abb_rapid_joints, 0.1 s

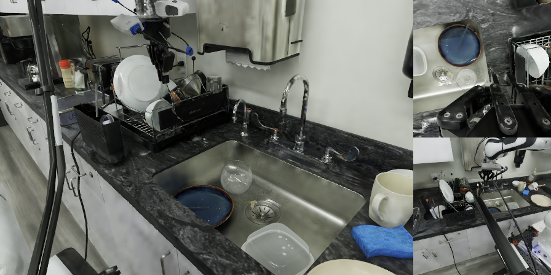R joints -8 -2 32 -109 2 115 39, 536 242 299, 10 7 -99, 30 95 10, 18. Camera 10 -375 498, 67 59 -45, 64 -76 -4
MoveAbsJ [-8.2,-1.8,31.7,-109.1,2.2,115.1,39.5], vmax, fine, tool0;
g_MoveTo 18.3;

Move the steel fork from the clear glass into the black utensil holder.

MoveAbsJ [-6.9,-2.1,32.5,-105.5,8.3,108.1,35.7], vmax, fine, tool0;
g_MoveTo 0.0;
